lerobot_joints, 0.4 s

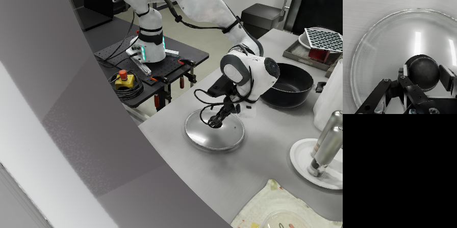R joints -41 49 30 -95 -34 109 1, 522 -179 58, -46 -5 -88, -9 100 -1, 46. Camera 891 -884 783, -49 57 -67, 76 65 0
{"j1.pos": -40.6, "j2.pos": 49.5, "j3.pos": 30.0, "j4.pos": -94.9, "j5.pos": -34.3, "j6.pos": 108.8, "j7.pos": 0.7, "grip.pos": 55}

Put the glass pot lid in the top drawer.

{"j1.pos": -48.0, "j2.pos": 33.9, "j3.pos": 35.1, "j4.pos": -102.9, "j5.pos": -28.3, "j6.pos": 102.6, "j7.pos": -4.8, "grip.pos": 7}
